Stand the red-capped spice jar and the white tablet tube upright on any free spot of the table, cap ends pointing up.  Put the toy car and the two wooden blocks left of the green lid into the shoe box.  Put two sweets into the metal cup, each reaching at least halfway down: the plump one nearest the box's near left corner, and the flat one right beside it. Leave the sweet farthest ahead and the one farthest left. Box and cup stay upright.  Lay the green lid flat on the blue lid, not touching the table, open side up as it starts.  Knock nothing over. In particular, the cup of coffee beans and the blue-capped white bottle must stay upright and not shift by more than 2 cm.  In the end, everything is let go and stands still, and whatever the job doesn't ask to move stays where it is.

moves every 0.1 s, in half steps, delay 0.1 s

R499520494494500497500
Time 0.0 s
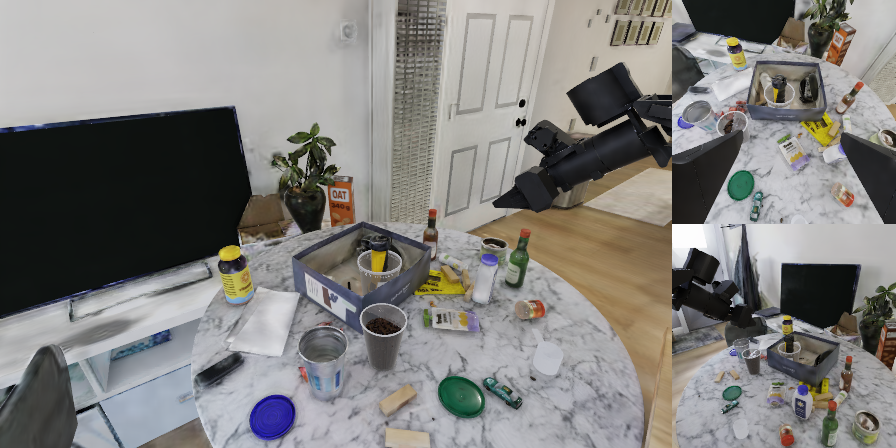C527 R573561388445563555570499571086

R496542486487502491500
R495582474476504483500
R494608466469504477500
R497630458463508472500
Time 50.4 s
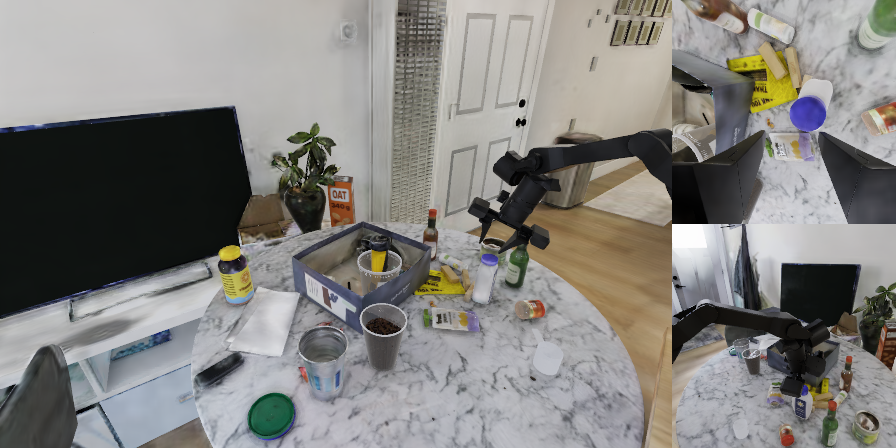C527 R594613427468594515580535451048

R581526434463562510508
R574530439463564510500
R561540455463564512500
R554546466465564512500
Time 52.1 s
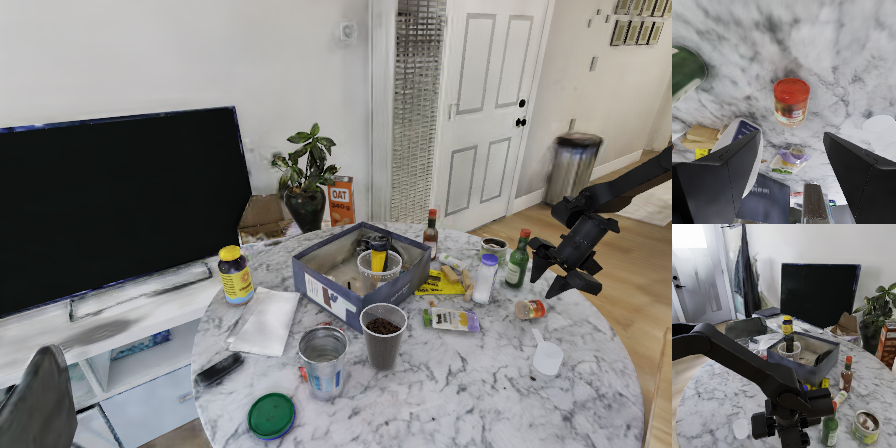C527 R618635411459591501507504400056

R488564499504494500500
R488562497
R490550499
R492536501
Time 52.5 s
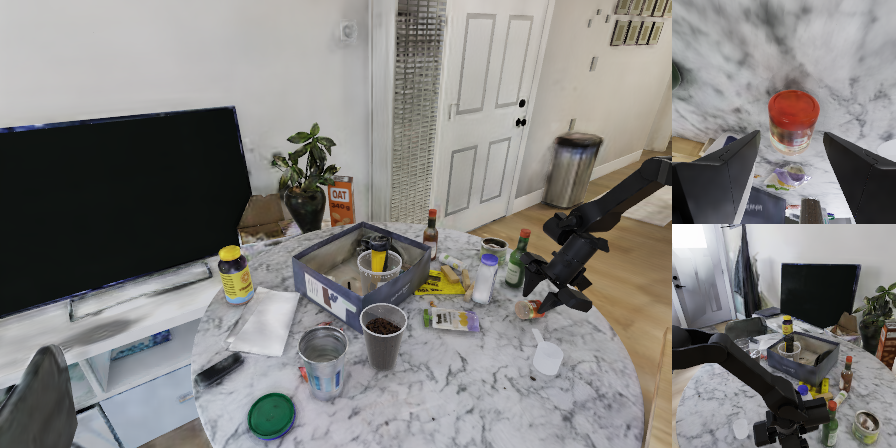C527 R615647411459591502510506401056

R494526503
R498512500500500500460
R500504498500500500460
R500500498500500500460
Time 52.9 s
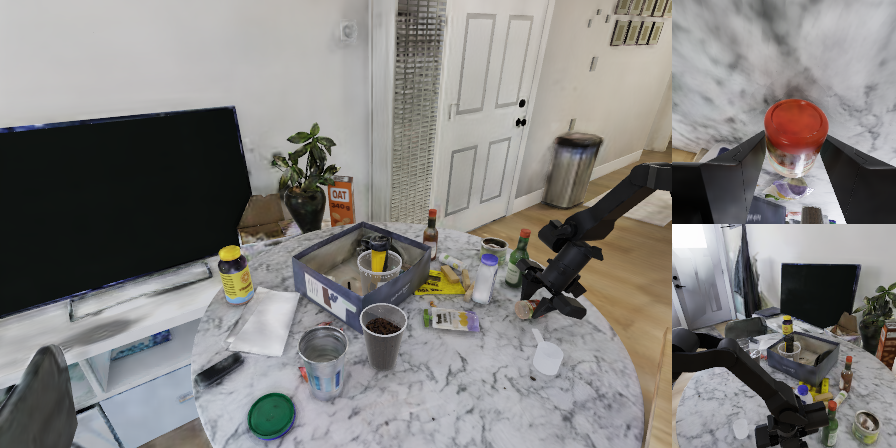C527 R614650411459591502510506401042

R500502498498500500460
R500500498500500500460
R500500498500500500460
hold
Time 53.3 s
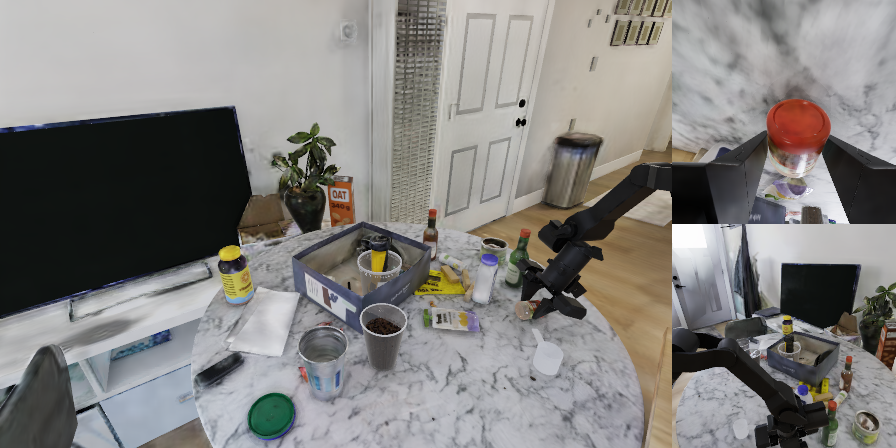C527 R614650411459591502510506401041

hold
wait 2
R504484502502498498490
R506466503506496499490
R519468510520488496490
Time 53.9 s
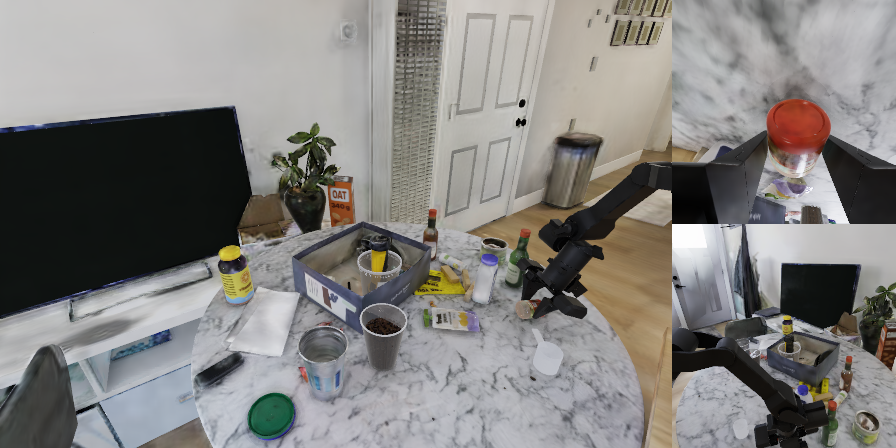C527 R614648411460591502511507401041

R530480513530482495490
R541492523545472487490
R548500529552466482490
R548498533554460478490
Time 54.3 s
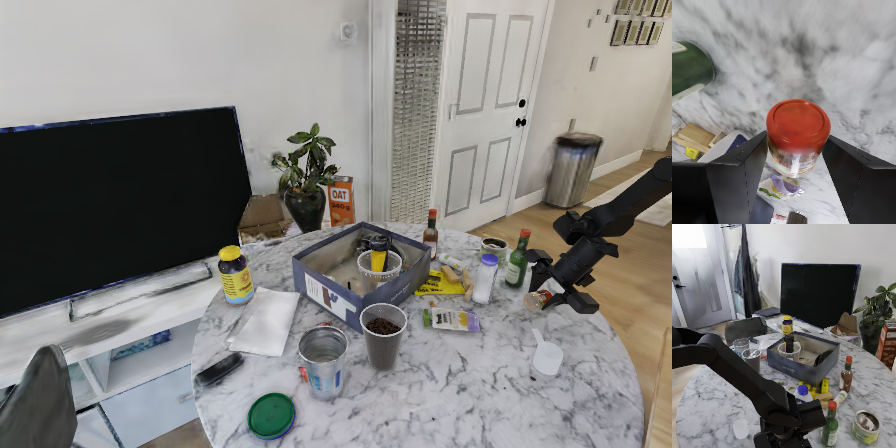C527 R621645415463591518526528408041

R545490539553460474490
R540482548553460470490
R538480550551460468490
R536482554550458466490
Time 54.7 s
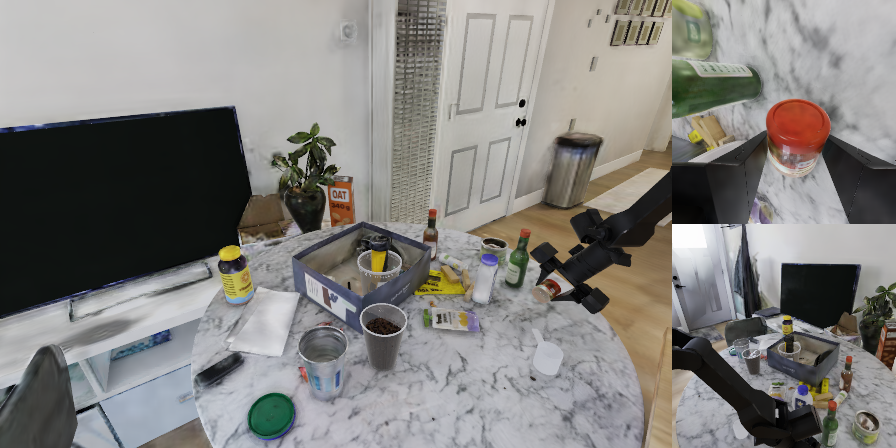C527 R630643423471586542556551434041

R536486554550460464490
R536496554550462464490
R538500552550462464490
R536502548550462462490
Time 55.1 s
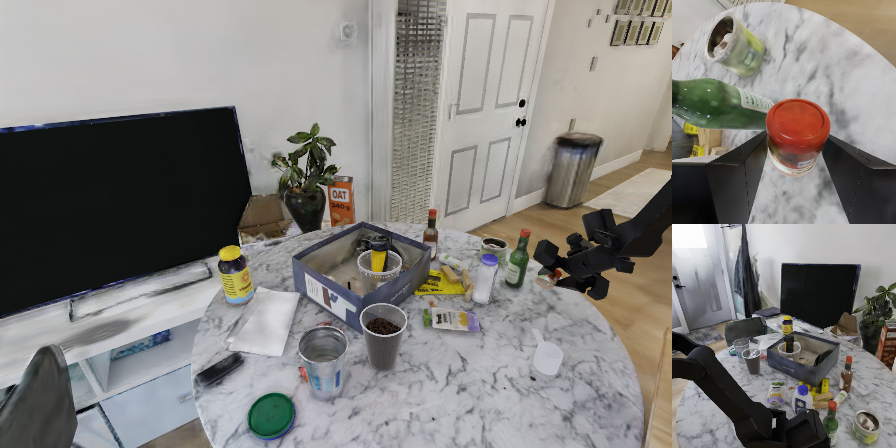C527 R638642435476572565584549477041

R532502547550464460490
R526494547549468456490
R520490548547468454490
R511494547541474457490
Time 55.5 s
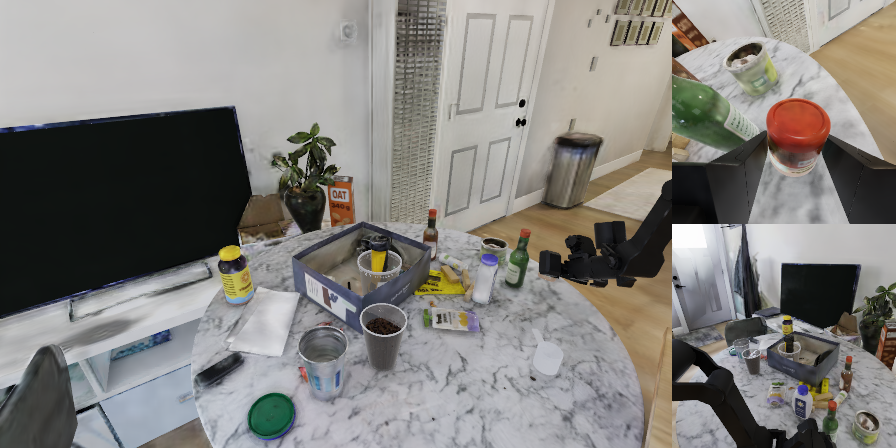C527 R643642444476556579596528509041

R505502546538478461490
R502516532525486475490
R500528520515492486490
R501530508507496493490
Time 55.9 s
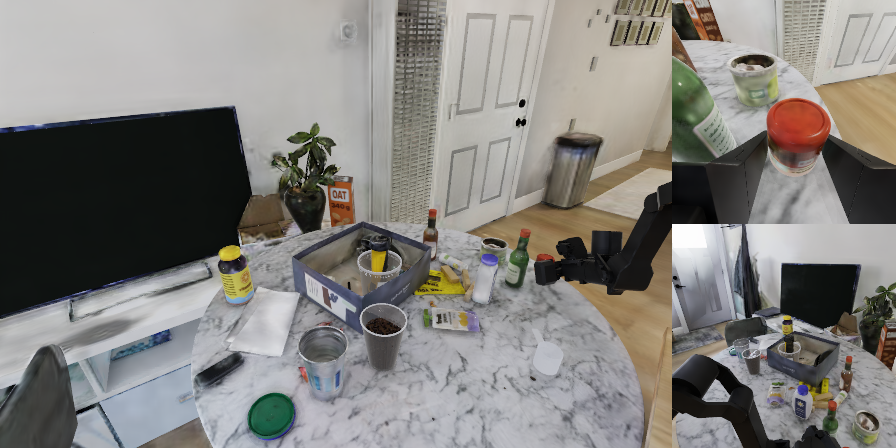C527 R644644451476543587597502526041

R500524502
R500510500
hold
R500498502
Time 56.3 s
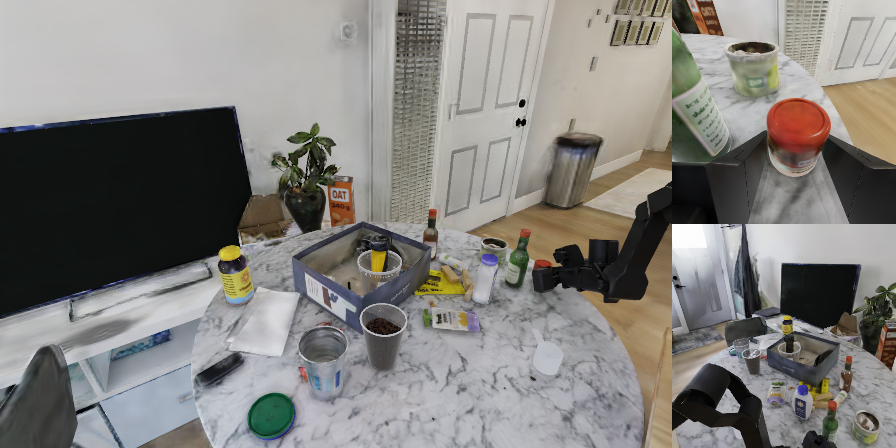C527 R643648452475542587596500527041

R500498502
R500498502
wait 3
R500500500500500500525
R500498500500500500525
R500500500500500500524
R500500500500500500505
